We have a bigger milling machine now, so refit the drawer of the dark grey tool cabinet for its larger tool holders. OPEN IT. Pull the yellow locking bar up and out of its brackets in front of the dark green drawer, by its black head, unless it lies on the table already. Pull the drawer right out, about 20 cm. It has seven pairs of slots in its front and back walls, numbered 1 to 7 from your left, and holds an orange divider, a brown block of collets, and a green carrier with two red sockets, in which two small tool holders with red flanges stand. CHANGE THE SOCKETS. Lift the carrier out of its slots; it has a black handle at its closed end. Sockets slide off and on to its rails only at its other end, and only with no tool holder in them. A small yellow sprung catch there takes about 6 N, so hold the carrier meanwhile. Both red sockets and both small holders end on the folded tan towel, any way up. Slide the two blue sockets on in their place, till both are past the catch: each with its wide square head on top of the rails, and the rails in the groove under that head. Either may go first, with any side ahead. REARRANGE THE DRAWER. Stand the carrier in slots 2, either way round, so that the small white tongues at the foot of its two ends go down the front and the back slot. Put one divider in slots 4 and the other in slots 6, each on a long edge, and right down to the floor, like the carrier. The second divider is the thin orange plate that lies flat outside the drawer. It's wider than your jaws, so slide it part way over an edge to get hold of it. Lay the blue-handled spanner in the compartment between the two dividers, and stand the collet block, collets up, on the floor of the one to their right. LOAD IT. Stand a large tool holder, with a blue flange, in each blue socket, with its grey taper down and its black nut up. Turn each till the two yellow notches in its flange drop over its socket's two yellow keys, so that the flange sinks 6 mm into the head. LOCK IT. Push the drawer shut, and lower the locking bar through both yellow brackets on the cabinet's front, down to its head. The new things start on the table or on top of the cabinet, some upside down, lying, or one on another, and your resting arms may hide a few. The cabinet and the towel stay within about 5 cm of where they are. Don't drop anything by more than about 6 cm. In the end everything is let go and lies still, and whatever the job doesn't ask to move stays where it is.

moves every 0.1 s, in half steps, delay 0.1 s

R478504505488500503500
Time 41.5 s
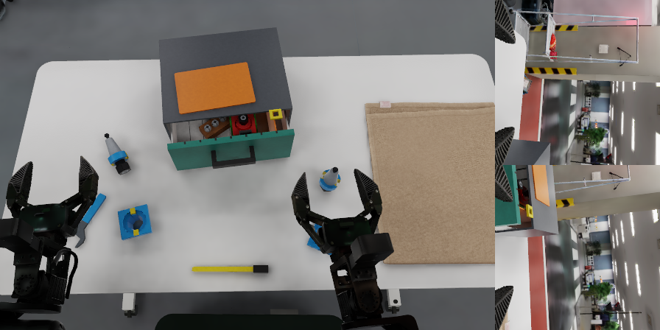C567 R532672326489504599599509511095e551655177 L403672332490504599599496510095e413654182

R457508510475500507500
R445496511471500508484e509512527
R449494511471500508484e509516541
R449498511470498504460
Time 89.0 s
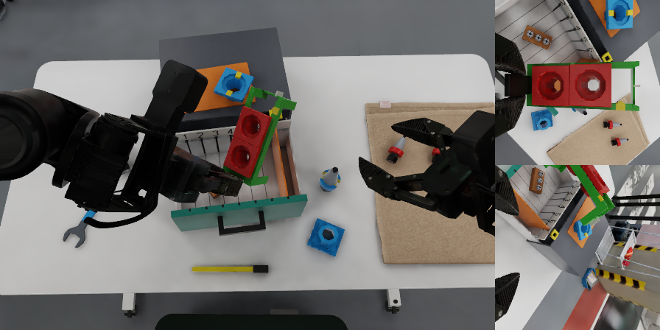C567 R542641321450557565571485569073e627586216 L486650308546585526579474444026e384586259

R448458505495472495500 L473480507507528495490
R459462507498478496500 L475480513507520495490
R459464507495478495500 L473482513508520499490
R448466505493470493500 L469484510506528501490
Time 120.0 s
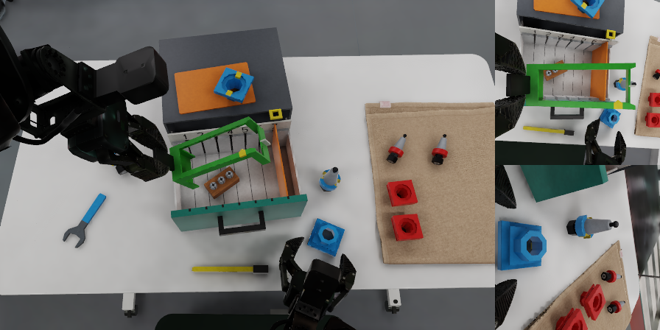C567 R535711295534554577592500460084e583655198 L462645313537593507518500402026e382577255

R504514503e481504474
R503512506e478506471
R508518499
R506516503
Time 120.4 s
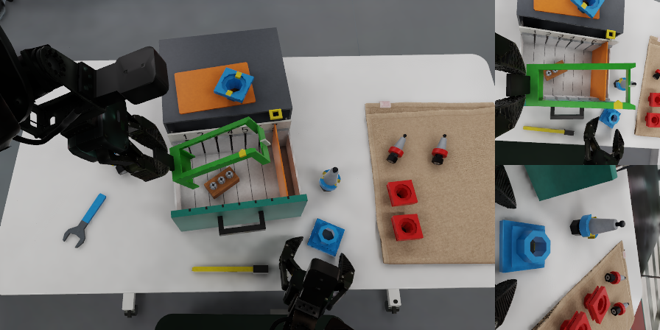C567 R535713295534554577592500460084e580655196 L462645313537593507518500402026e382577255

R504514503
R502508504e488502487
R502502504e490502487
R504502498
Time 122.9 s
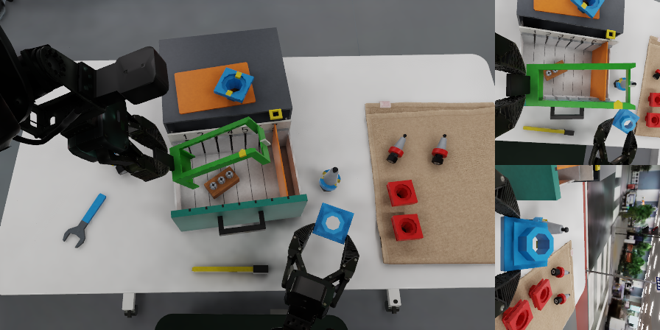C567 R536691298540525588592488462064e577655190 L462645313537593507518500402026e382577255

R499426510525494473490
R496418515527494472490e497500494
R494418515527494472490e491500489
R495424511525494473490
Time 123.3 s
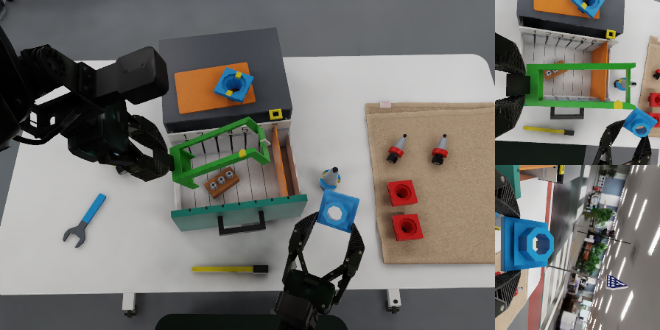C567 R535673301538496592589475462064e577655189 L462645313537593507518500402026e382577255

R496422513527494472490
R492422517527494472490e507500509
R490426517527494472490e503500508
R492434515525494471490
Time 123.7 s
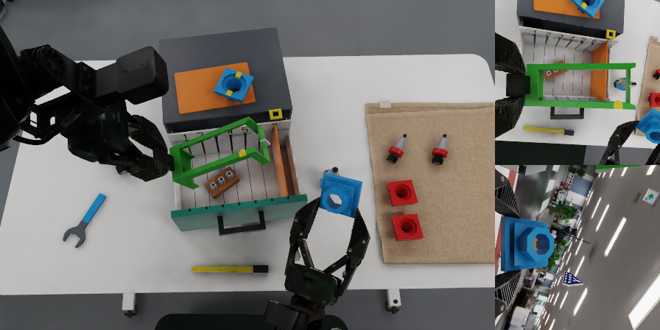C567 R534659303532475591585466461064e578655190 L462645313537593507518500402026e382577255

R490434515524494469490
R488436518525494471490
R486442518525494471490
R484446516524494469490e513498527
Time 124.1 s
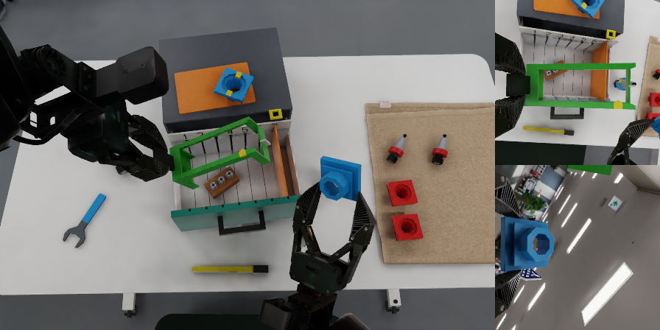C567 R532646306520453586578455457064e581655195 L462645313537593507518500402026e382577255

R484450516524494469490e511498527
R486456516526496470490
R486458518526496470490
R482464518524494469490
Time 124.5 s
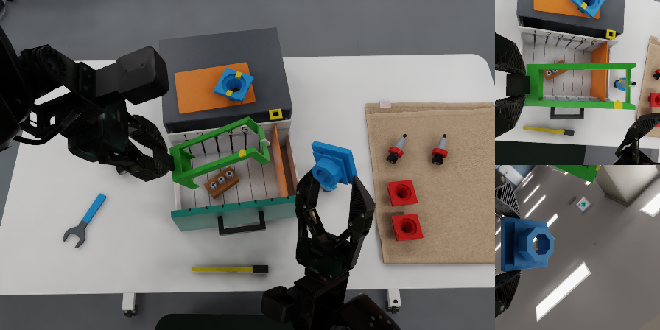C567 R528637309505436577569447451064e585654201 L462645313537593507518500402026e382577255

R480466517524494469490
R482472516524496469490
R480476515524496469490
R480480515524496469490
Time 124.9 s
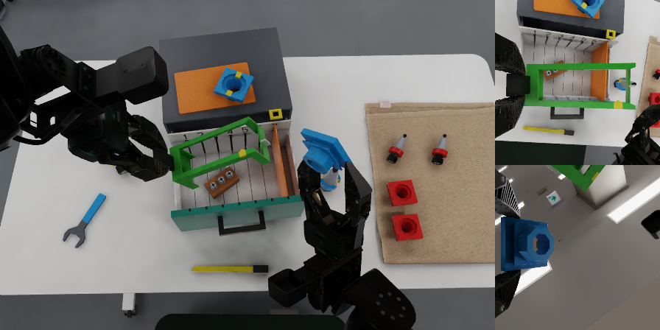C567 R525630312487425565558441443064e589652210 L462645313537593507518500402026e382577255

R480482515525496471490
R482484514526496470490
R482488514526496468490
R484490514524496469490
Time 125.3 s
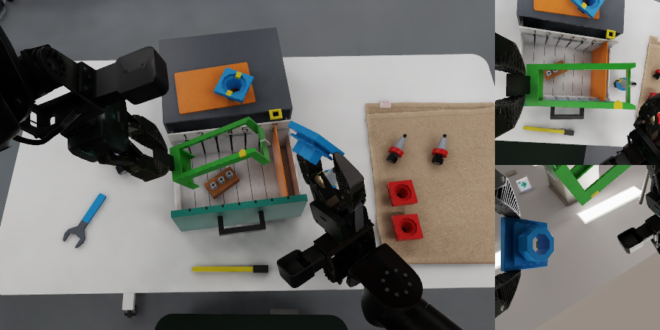C567 R520627315468419550547441434064e591650219 L462645313537593507518500402026e382577255

R483492512524496469490
R481494512526498470490e503488536
R483494512526498470490e500488534
R485494512526498470490
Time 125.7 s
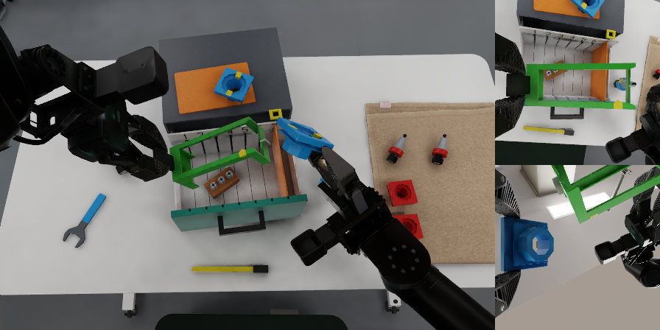C567 R516626317447422533534445424064e593646228 L462645313537593507518500402026e382577255

R487494512526498470490
R487496512526498470490
R487496510526498470490
R487496510526498470490
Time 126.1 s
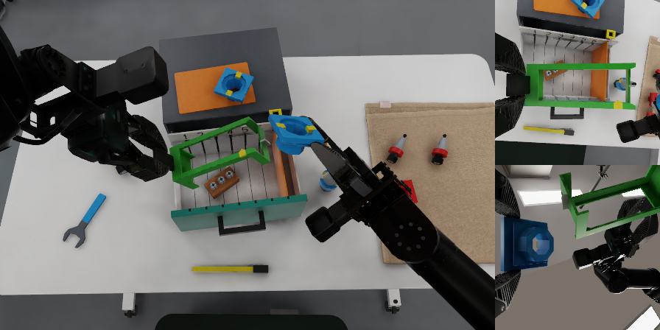C567 R513626319432429519525453416064e594643234 L462645313537593507518500402026e382577255

R489496507527496472490
R489496505527496472490
R489496507526498470490
R491496505529498472490
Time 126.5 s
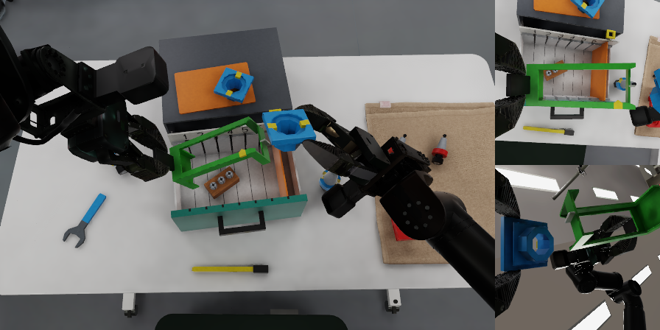C567 R510626320419442505519465408064e596638241 L462645313537593507518500402026e382577255

R491494505529496472490
R490496503527496472490
R492494503529496472490
R490498501529496472490
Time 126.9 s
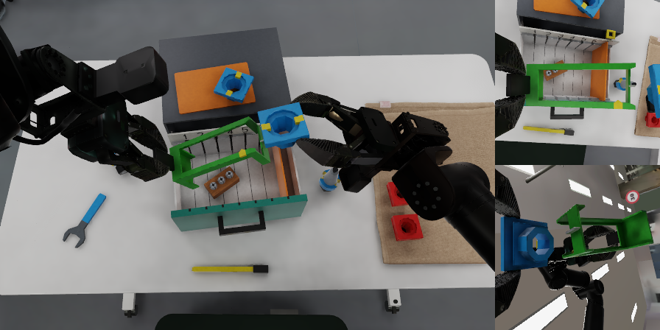C567 R508626320408463492516482403064e598631247 L462645313537593507518500402026e382577255

R490496501529496472490
R490498499527494472490
R488498500529494472490
R492498499516496484490
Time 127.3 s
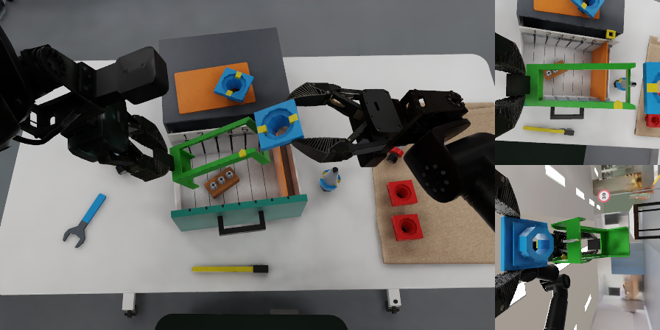C567 R506627320403482484516496401064e599627250 L462645313537593507518500402026e382577255

R498496500506498497490
hold
hold
hold
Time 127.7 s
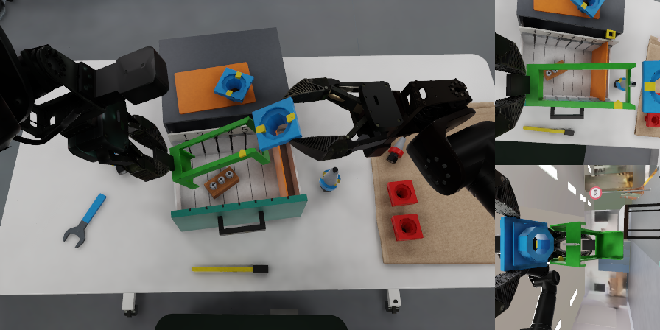C567 R506626320402487483518500402064e599625252 L462645313537593507518500402026e382577255

hold
R492494497500500500490
R485488496498502500490
R483494496
R485504496
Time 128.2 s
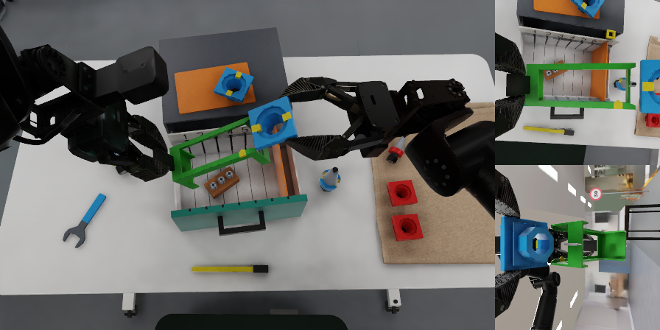C567 R504625320402486483517500401064e600625252 L462645313537593507518500402026e382577255

R490510497
R498510498
R492508499
R484510498
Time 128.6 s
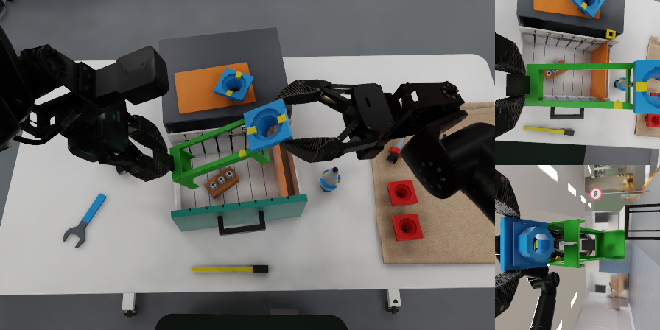C567 R502626320402486483517500401064e599625252 L462645313537593507518500402026e382577255

R479510495
R479510495
R471514494
R461518491
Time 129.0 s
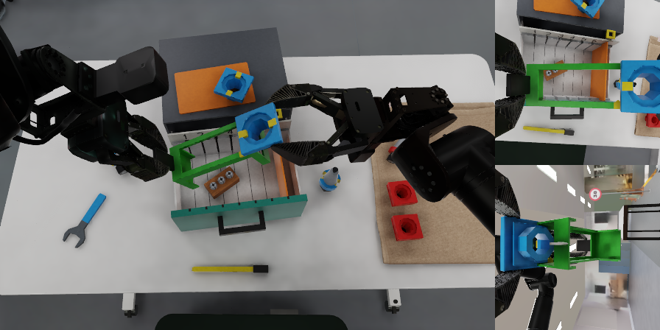C567 R498629319402486484516500401064e597627252 L462645313537593507518500402026e382577255

R461520491
R465518490
R471514492
R483510494
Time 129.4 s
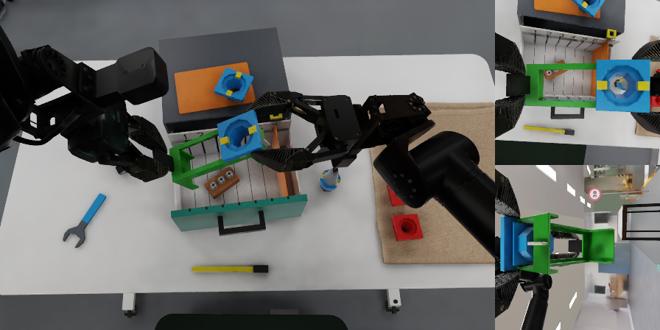C567 R491632318402486484516500401064e594629253 L462646312537593506518500402026e382577255

R487508496
R487508496
R483508496
R485508496
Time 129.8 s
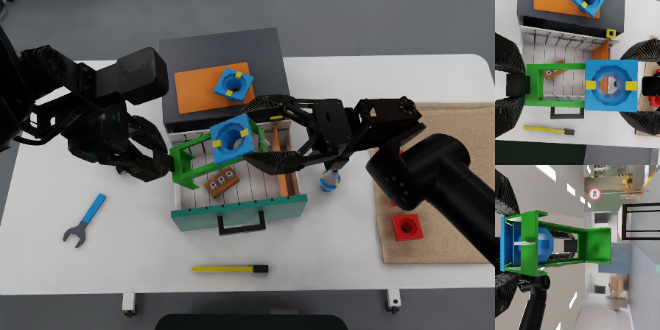C567 R488633317402486484517500401064e593630253 L462645312537593506518500402026e382577255

R485508496
R485510496
R490508497
R496504501
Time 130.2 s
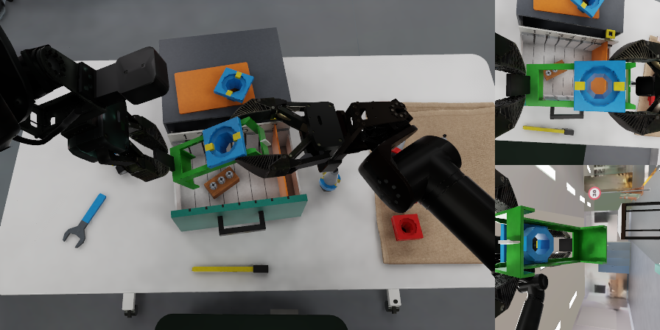C567 R486634317402486483517500401064e591631254 L462645313537593506518500402026e382577255

hold
hold
hold
R500500500500500500521
R500500500500500500521
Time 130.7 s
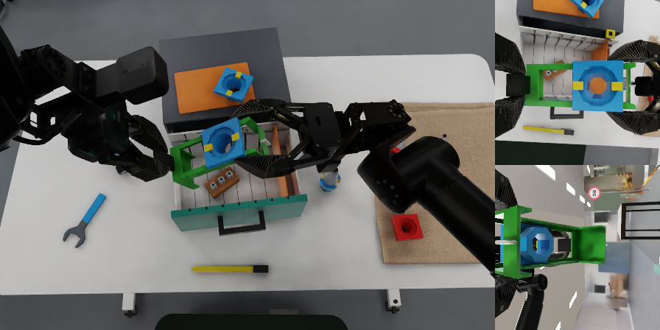C567 R486635317402486483517500401064e591631254 L462645313537593507518500402026e382577255

R500500500500500500519
R500500500500500500510
hold
hold
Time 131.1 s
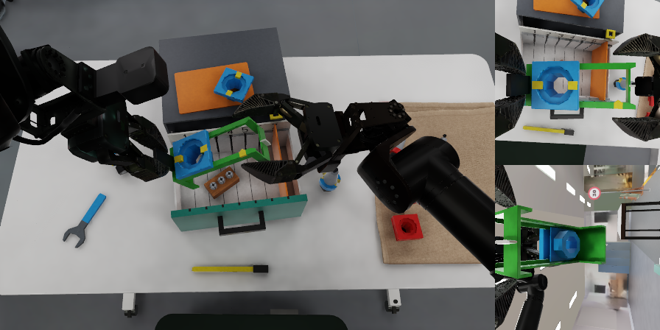C567 R486635317402486483517500401084e591631254 L462645313537593507518500402026e382577255

hold
hold
R527488505
R554474509
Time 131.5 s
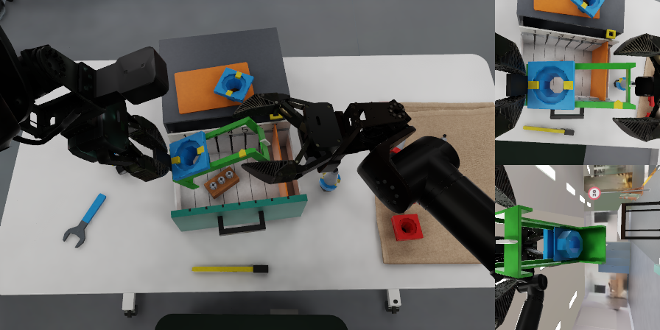C567 R487634316402486483517499402084e592631253 L462645313537593507518500402026e382577255

R546476510
R543474509
R555470507
R546476512
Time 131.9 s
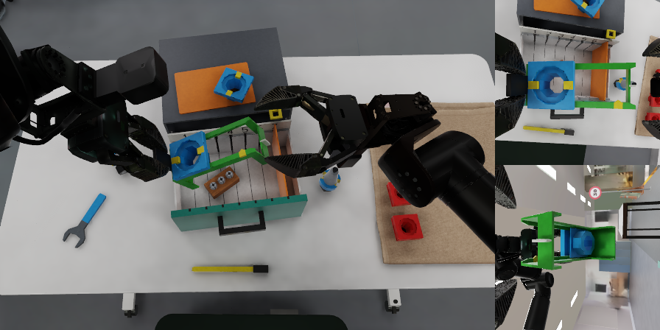C567 R498629318402486483517499402084e596628252 L462645313537593506518500402026e382577255

R521488507484504500500
R510496503466504502500
R515500504462504501500
R513502506462504501500
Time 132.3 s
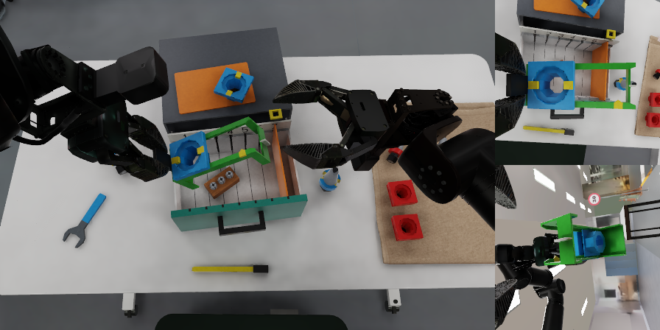C567 R501627320402483488514485402084e600625250 L462645313537593506518500402026e382577255

R513504508460504503500
R513506508460504503500
R514508512460504501500
R514508514460504501500
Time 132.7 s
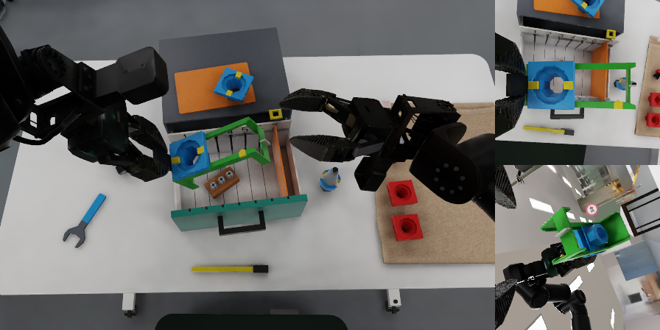C567 R504628323402479497512457410084e603624248 L462645313537593506518500402026e382577255

R512508517462506503500
R512508519462506503500
R510510519460504503500
R511512521460504503500
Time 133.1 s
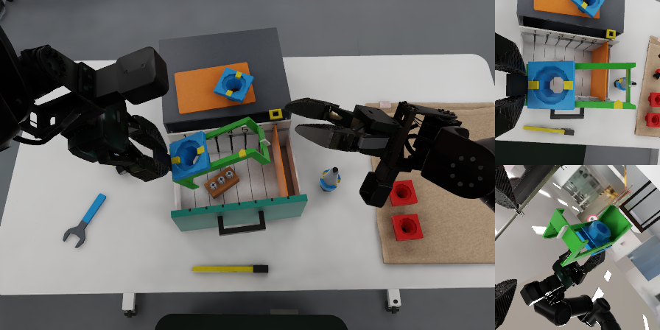C567 R506630326403478507510434426084e605623247 L462645313537593506518500402026e382577255

R507510521462504503500
R505512522462506503500
R503512524462506503500
R501514522460504503500
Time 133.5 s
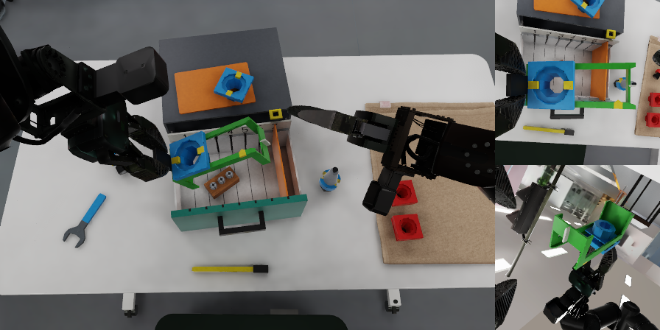C567 R507633331404479519509414450084e604622248 L462645313537593506518500402026e382577255

R499512524460504505500
R497512525462504505500
R495514525462504505500
R493514523462504505500
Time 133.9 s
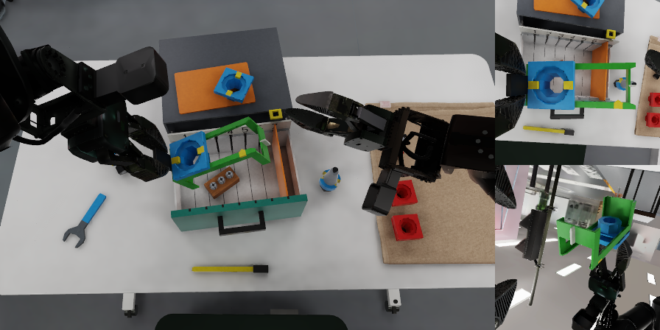C567 R507636337405483527511403477084e602623250 L462645313537593507518500402026e382577255

R491516523460504505500
R489516524460506503500
R487516524462506503500
R485516522462504505500
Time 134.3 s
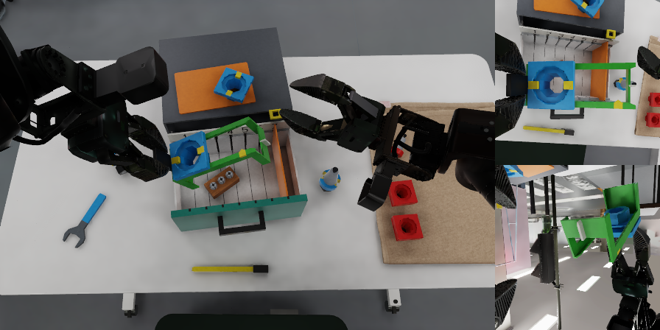C567 R504639342407489535513401505084e600624251 L462645313537593507518500402026e382577255

R483518522460504505500
R485516524462506505500
R483516522462506505500
R478516519462506505500
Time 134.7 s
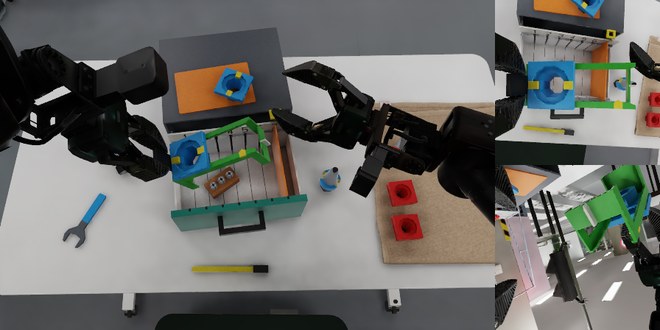C567 R502643347409497541517407532084e598626252 L462645313537593507518500402026e382577255

R478518519462506505500e490516497
R478518519460506505500e488514498
R478514521461506507500
R478512521462506505500
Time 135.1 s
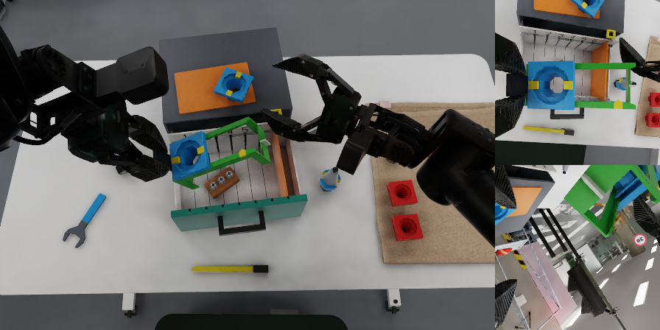C567 R498648352411507545522421556084e596628252 L462645313537593507518500402026e382577255

R478516521462506505500
R480514519464506505500
R482516518462506503500
R482514520462506503500
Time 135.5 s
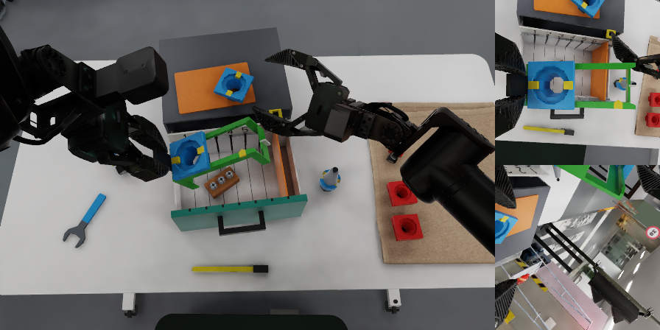C567 R494653356413518546527440575084e594628254 L462645313537593507518500402026e382577255

R483514522464506505500
R485516522464506505500
R489518526462506503500
R491516525462506503500
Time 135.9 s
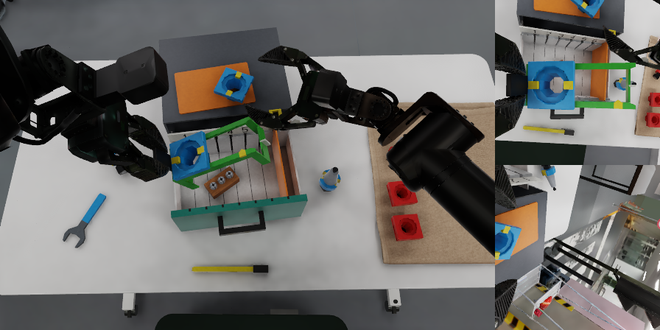C567 R491658360415529543532464588084e590627258 L462645313537593507518500402026e382577255

R493512525466506502500
R497512523470506502500
R498508518476506503500
R500506516482504502500
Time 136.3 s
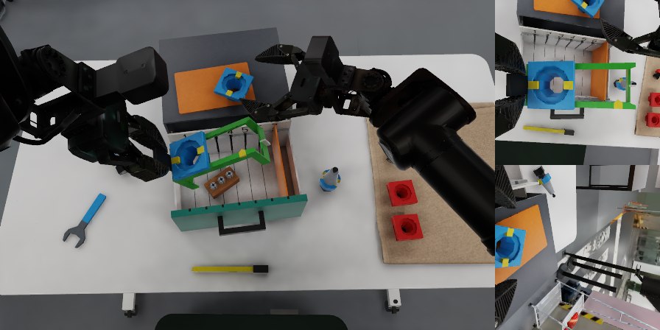C567 R490661363416537539535484592084e586625263 L462645313537593507518500402026e382577255

R500506514484502500500
R500506514486504500500
R498506512486504502500e477500511
R500508512484502502500
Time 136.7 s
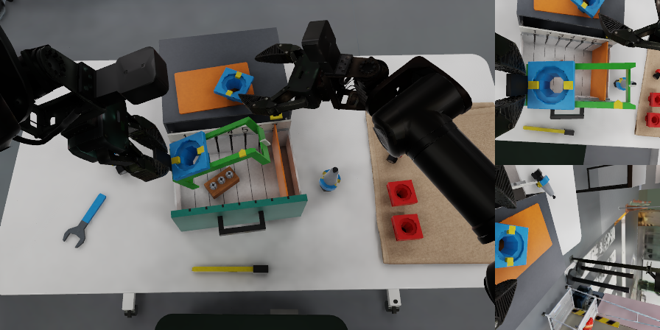C567 R490663366416541536537495593084e582624266 L462645313537593507518500402026e382577255

R501502510492502501500
R503496508
R500494502
R500496502
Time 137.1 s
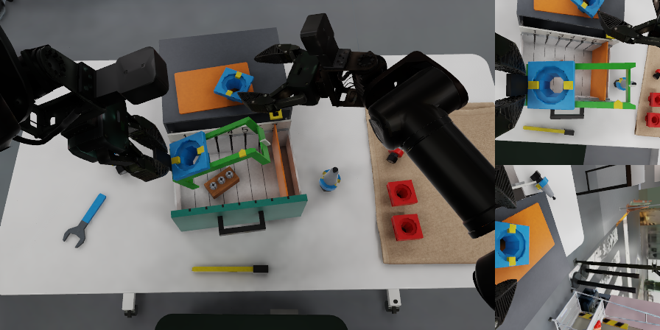C567 R489664367416543535538500592084e579624267 L462645313537593507518500402026e382577255

R500496502
hold
R497518504
R491538505498498500500
R486554502
R484556504
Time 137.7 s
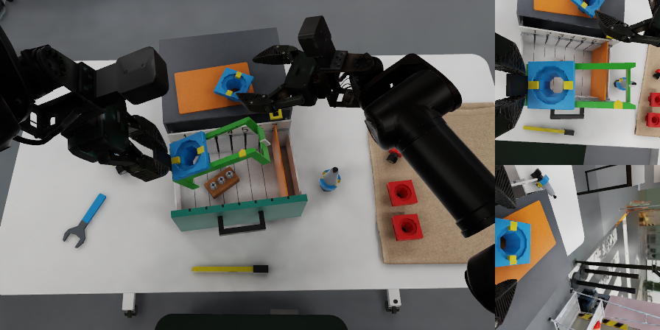C567 R488669368416542534538500593084e576625268 L462645313537593507518500402026e382577255

R488544503
R490536501
R496520501
R498512496
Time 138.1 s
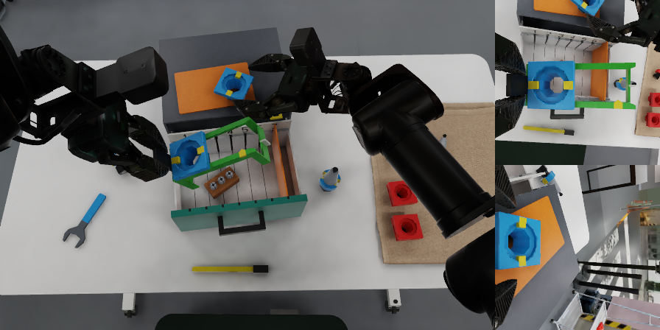C567 R486675369416542534538500593084e571626269 L462645313537593507518500402026e382577255

R500504498500500500460
R499504496500500500460
R500504498500500500460
R498504498500500500460
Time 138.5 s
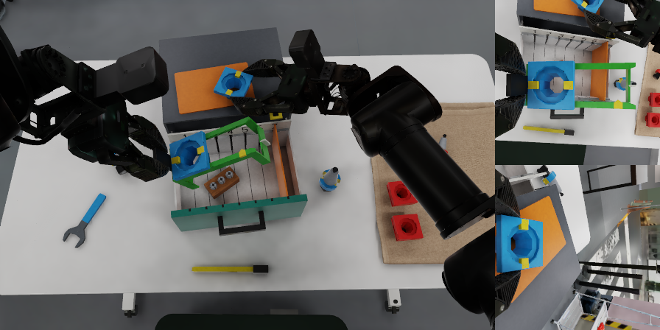C567 R486675369416542534538500593064e571626268 L462645313537593507518500402026e382577255

R500502498500500500460
R500502498500500500460
R500492498
R500482500
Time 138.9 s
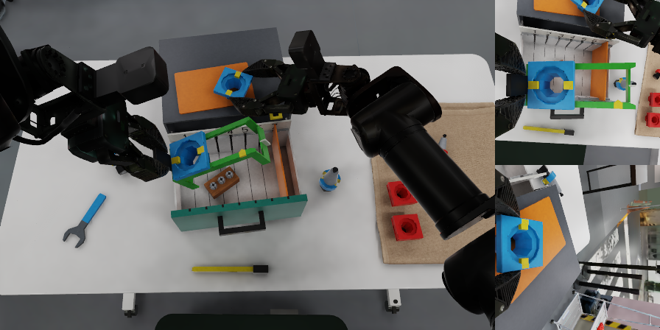C567 R486675368416543534538500593064e572626268 L462645313537593507518500402026e382577255

R500464500
R498446502
R506414499504486498490
R513392492505470493490
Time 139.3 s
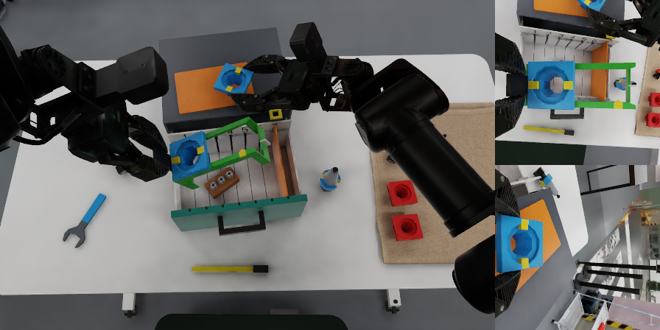C567 R486669367416543532536501593064e574624269 L462645313537593507518500402026e382577255

R538384485507468489490
R557394475504472487490
R569410459502474486490
R570416449500476486490
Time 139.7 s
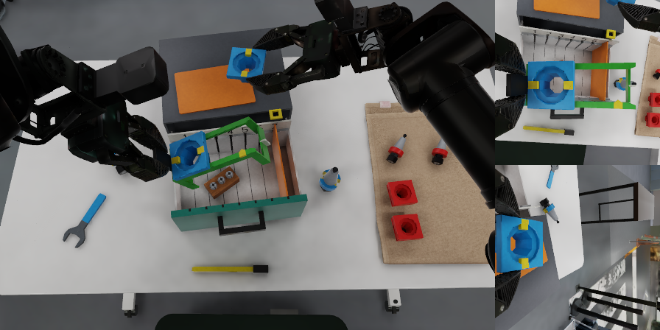C567 R495649362414549514515498599064e580612272 L462645313537593507518500402026e382577255

R558438446500480486490
R544454450500486488490e540478485
R536462447500486488490e536484483
R524470465501490494490
